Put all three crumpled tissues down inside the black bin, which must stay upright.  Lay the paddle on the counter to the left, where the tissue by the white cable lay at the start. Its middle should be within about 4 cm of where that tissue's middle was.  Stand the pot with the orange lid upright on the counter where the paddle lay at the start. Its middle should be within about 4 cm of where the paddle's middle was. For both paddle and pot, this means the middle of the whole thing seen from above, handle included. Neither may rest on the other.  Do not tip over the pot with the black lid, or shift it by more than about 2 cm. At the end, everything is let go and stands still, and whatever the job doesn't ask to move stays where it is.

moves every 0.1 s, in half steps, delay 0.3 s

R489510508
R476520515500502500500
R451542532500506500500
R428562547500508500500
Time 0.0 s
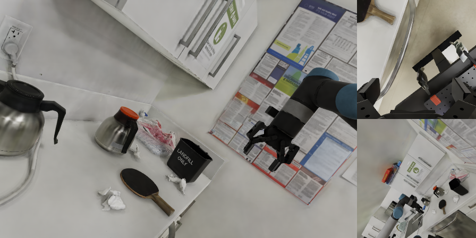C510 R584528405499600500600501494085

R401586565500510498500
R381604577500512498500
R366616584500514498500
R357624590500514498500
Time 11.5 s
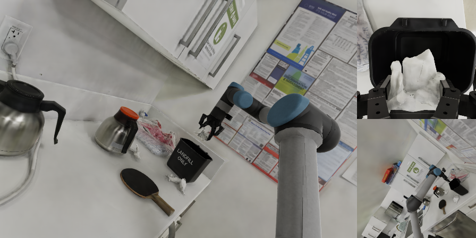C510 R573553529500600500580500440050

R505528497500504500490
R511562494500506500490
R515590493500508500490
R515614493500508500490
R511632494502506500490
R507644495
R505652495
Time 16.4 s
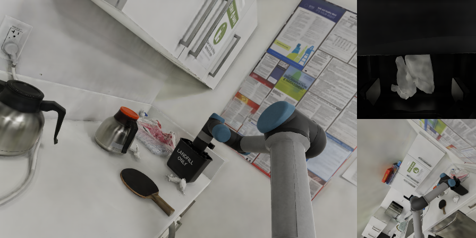C510 R575596528500600500577500436085

R492360377500432500500
R490408337500410500500
R488474317500392500500
R489524311500380500500
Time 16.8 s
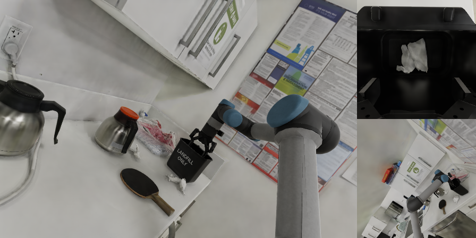C510 R575574525500600499581500442085

R490580329500374500500
R492622349500370500500
R494648379500378500500
R495660403500386500500
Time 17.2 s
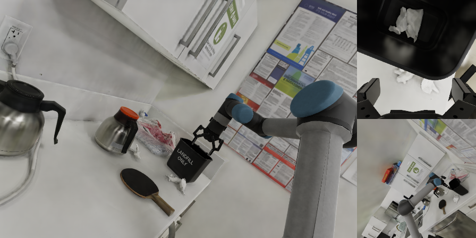C510 R573568505500600499598500480085

R496642429500406500500
R497620445500424500500
R499584464500450500500
R499556476500470500500
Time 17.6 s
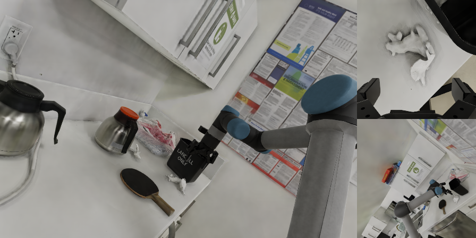C510 R573584490500600500595500531085

R501534484500484500500
R500520490500492500500
R500514492
R499510494
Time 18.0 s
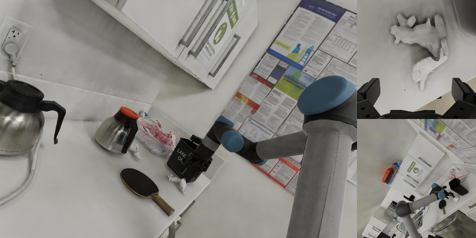C510 R572594485500600500585500553085

R499508494
R499506496
hold
hold
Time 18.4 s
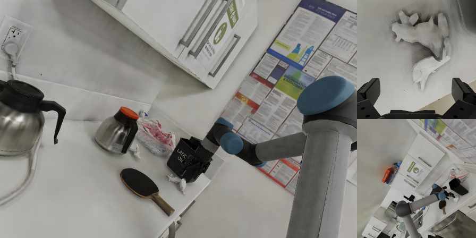C510 R572596484500600501583500555085

hold
hold
hold
R497502515505498495500
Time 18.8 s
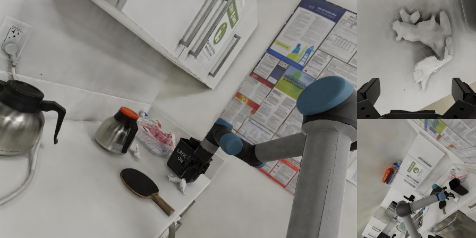C510 R572597484500600500583500556085

R494504530511494492500
R489518547518490488500
R488530562525486485500
R491548555522488487500
R497562545516490491500
R500566533509494494500
R502566522505496497500
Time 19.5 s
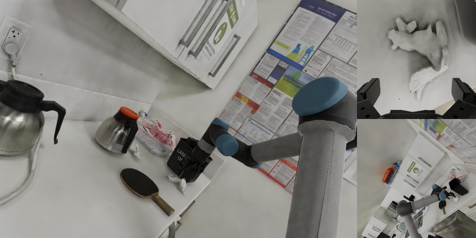C510 R571599488504600506581493558085

R503548516
R502530510
R502516508
R501506506
